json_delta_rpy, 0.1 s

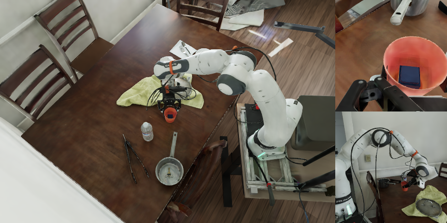R 533 -141 103, -13 81 -57, 98 18 3, 71. Camera 502 484 1363, 3 -46 -89, -100 -7 0

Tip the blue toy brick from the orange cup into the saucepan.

{"arm": {"grip": 0.35}}
